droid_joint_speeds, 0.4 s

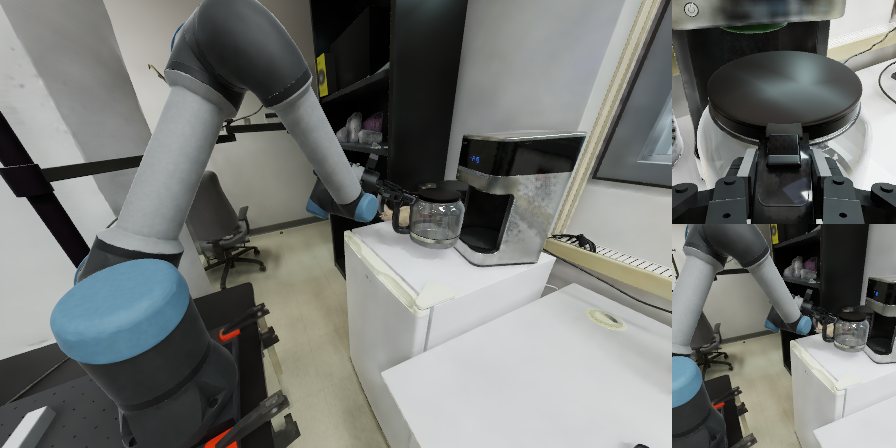R joints -156 -54 110 -198 -144 33, 615 202 199, 75 -55 -37, -59 -81 0, 28. Camera 162 -291 416, 35 84 -42, 91 -41 -7

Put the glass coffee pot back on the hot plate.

[-0.07, 0.06, -0.11, -0.02, 0.06, -0.08, 1.00]
